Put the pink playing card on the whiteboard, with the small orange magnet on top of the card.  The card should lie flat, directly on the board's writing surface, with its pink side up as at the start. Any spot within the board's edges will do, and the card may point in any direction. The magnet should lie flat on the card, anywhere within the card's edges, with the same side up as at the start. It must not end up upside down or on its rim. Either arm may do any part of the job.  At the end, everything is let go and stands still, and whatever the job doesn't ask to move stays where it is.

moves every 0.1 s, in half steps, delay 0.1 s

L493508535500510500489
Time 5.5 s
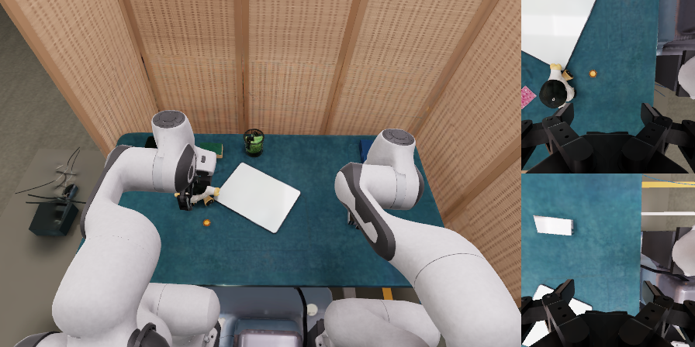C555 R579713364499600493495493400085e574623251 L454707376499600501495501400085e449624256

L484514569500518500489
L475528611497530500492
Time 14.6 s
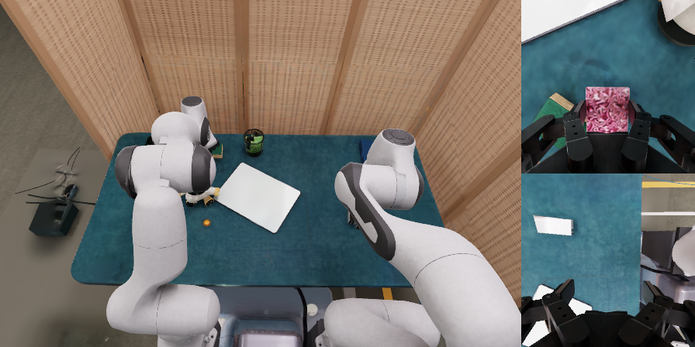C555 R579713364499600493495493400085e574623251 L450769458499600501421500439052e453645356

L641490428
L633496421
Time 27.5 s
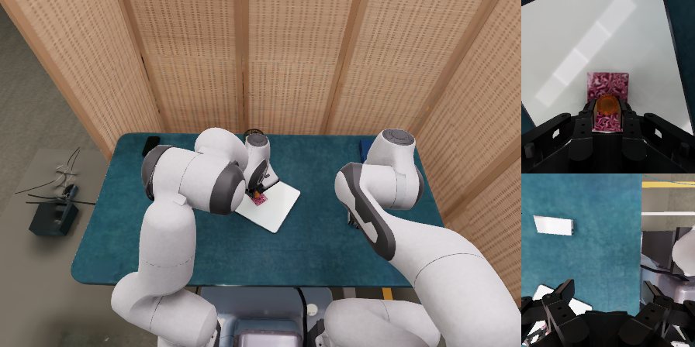C555 R579713364499600493495493400085e574623251 L504777421500600501422500438026e470636343

hold
hold
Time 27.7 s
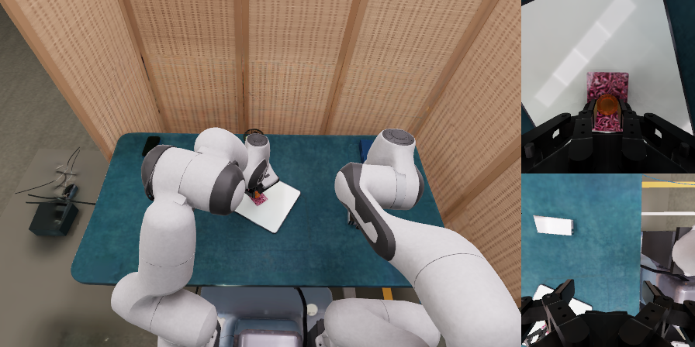C555 R579713364499600493495493400085e574623251 L504777421500600500422500438026e470636344

L499500498498502501540
L499498498498502501540
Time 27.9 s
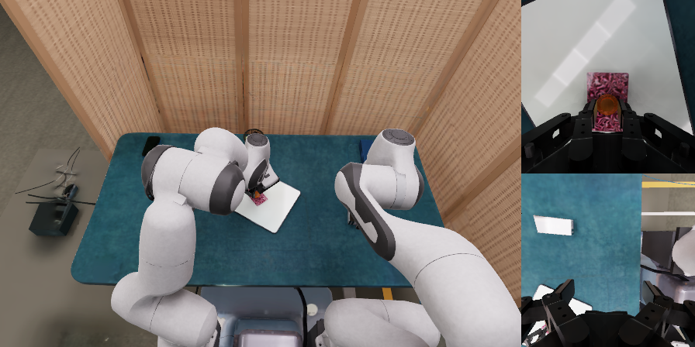C555 R579713364499600493495493400085e574623251 L504777421500600500422500438026e470636344

L500496500500500500540
L500494500500500500540
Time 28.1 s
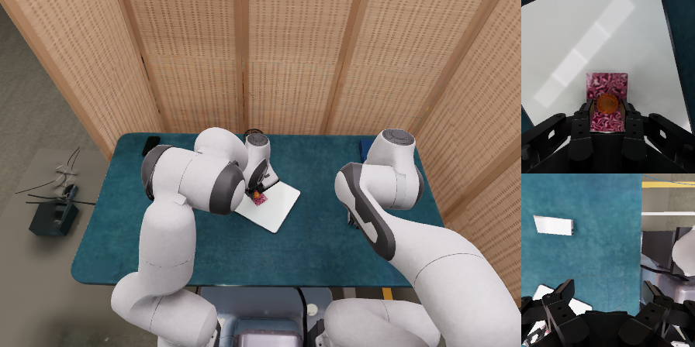C555 R579713364499600493495493400085e574623251 L504777421499600500421499438039e470636344

L499468498500500500540
L499444496500500500532
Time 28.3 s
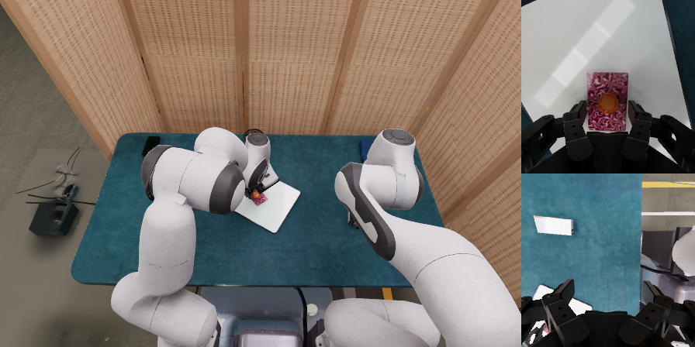C555 R579713364499600493495493400085e574623251 L504777421499600500421499438058e470636343

L495404486500500500522
L490372477502500499513
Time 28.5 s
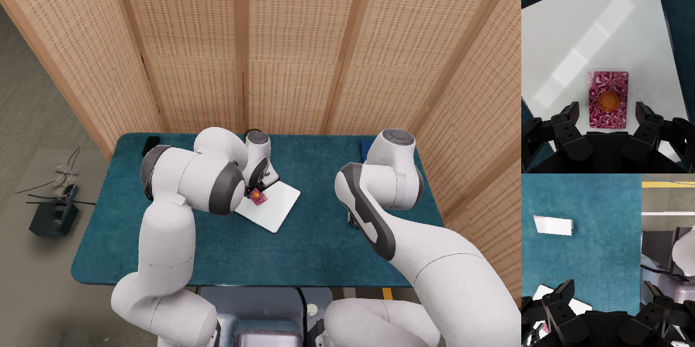C555 R579713364499600493495493400085e574623251 L504775422499600500421499438076e470635342

L484366462
L478376447
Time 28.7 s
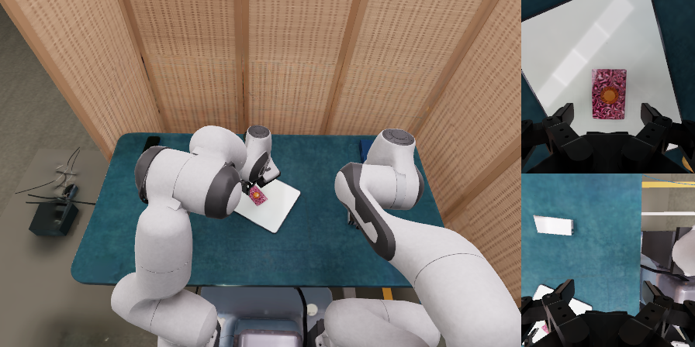C555 R579713364499600493495493400085e574623251 L504767422499600500421499438085e468631338

L478416447
L483454453
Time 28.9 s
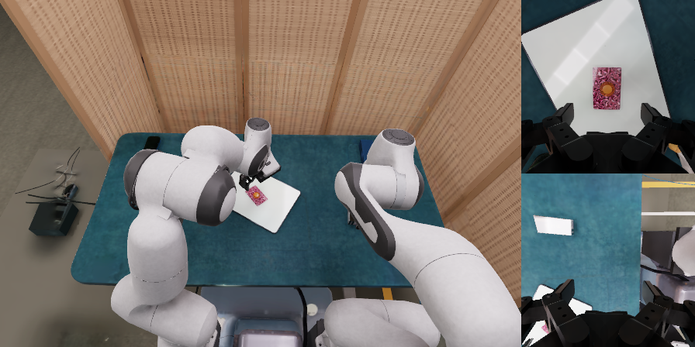C555 R579713364499600493495493400085e574623251 L504758421499600500421499438085e466627333

L487484462
L491498472
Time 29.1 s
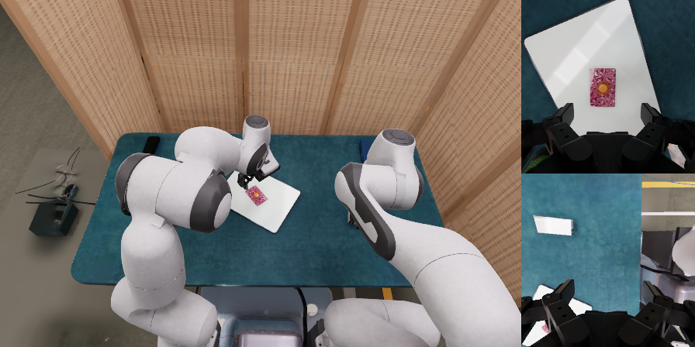C555 R579713364499600493495493400085e574623251 L503754419499600501421500438085e464625329

L495502476
L498498484
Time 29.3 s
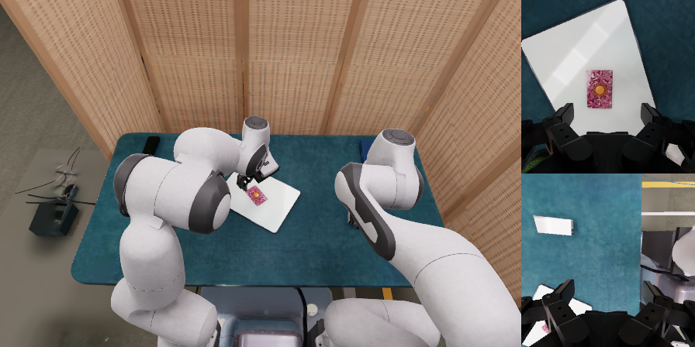C555 R579713364499600493495493400085e574623251 L502754417498600500421499438085e464624328

L501492492
L502490499
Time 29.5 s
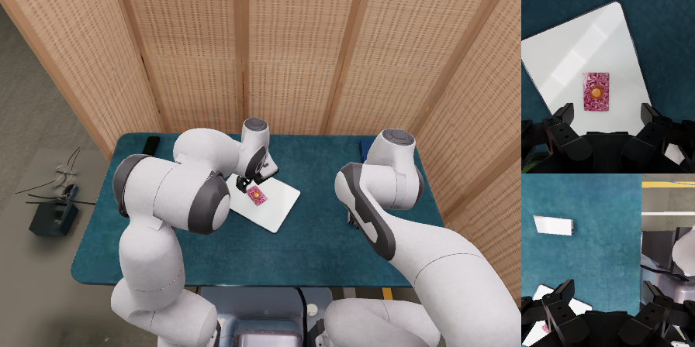C555 R579713364499600493495493400085e574623251 L501755415498600499421498438085e464624328

L502494503
L502498503
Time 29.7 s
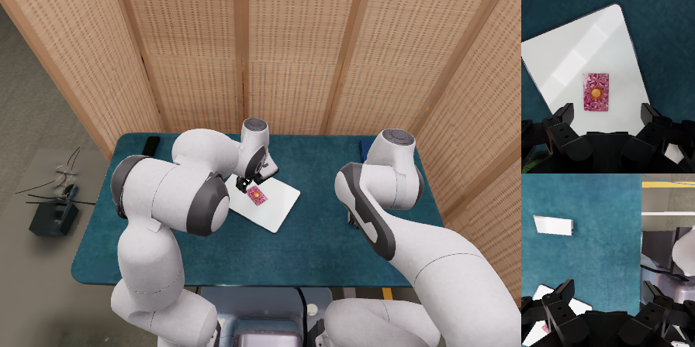C555 R579713364499600493495493400085e574623251 L501754415499600500422499438085e464624327

hold
L501504502
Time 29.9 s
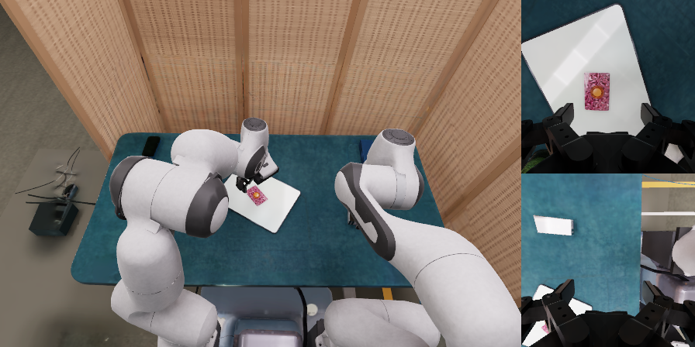C555 R579713364499600493495493400085e574623251 L502753415499600500422500438085e463623326

L500504503
L500504503
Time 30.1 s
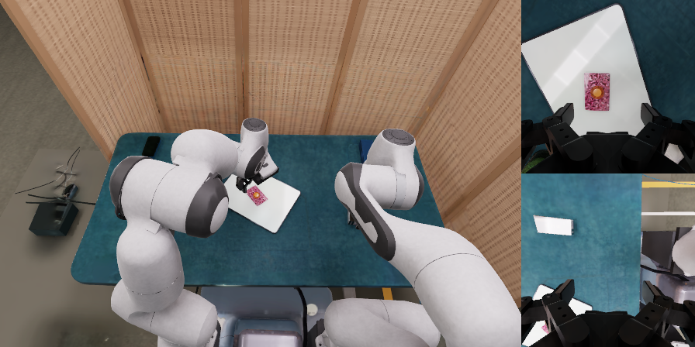C555 R579713364499600493495493400085e574623251 L502753415500600500422500438085e463623326

L500502503
L501504502
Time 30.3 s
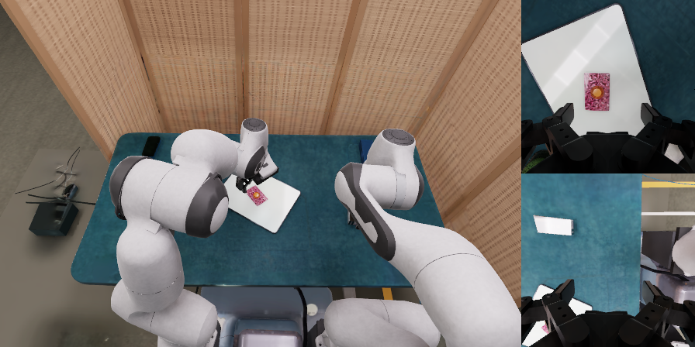C555 R579713364499600493495493400085e574623251 L502753415500600501421500438085e463623326

L501502502
L501502502
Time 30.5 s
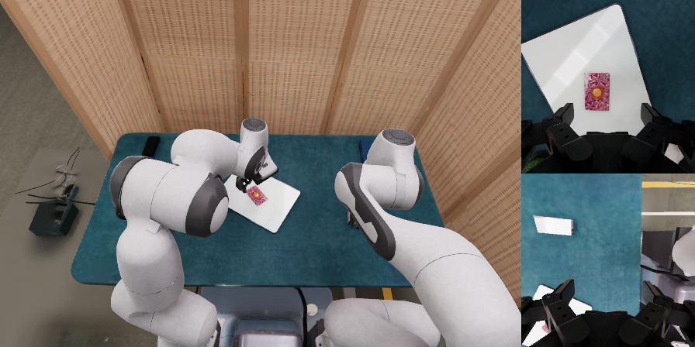C555 R579713364499600493495493400085e574623251 L501753415500600501421500438085e463623326

L501502502
L501502502
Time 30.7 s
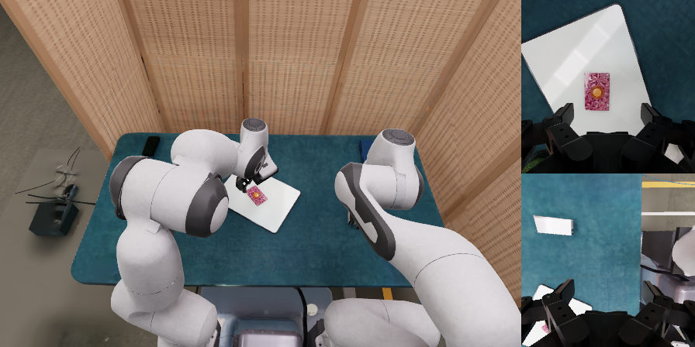C555 R579713364499600493495493400085e574623251 L501753415500600501421500438085e463623326

L501502502
L501502502
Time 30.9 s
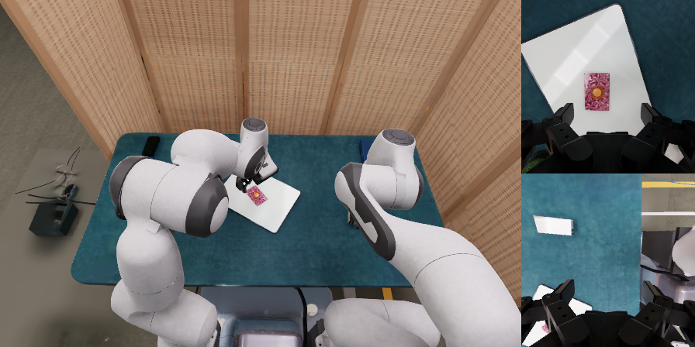C555 R579713364499600493495493400085e574623251 L501753415500600501421500438085e463623326

L501502502
L501502502
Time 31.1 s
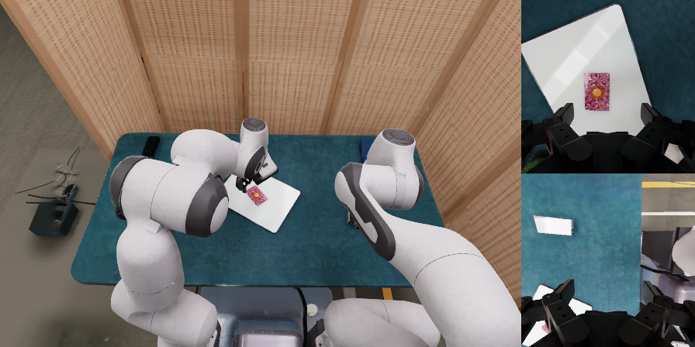C555 R579713364499600493495493400085e574623251 L501753415500600500421500438085e463623326

hold
hold
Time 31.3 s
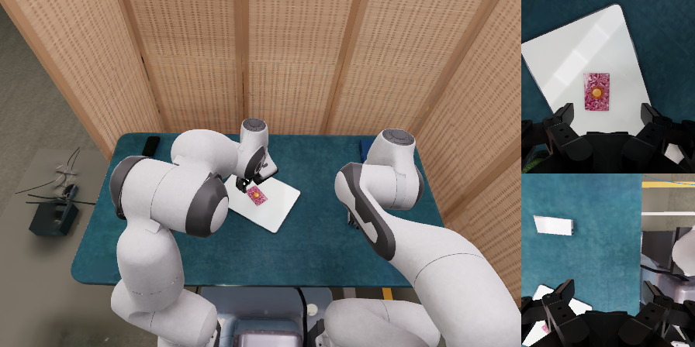C555 R579713364499600493495493400085e574623251 L501753415500600500421500438085e463623326

hold
hold
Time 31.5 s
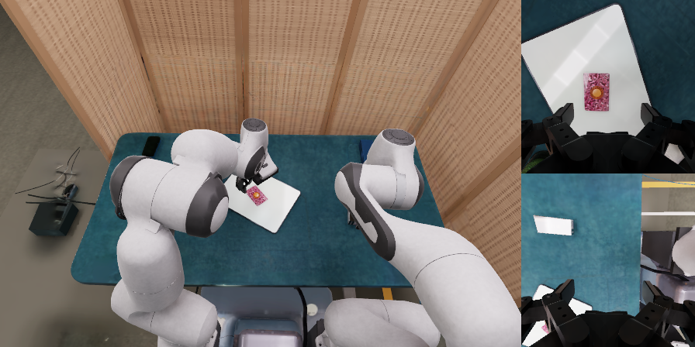C555 R579713364499600493495493400085e574623251 L501754415500600500421500438085e463623326

done
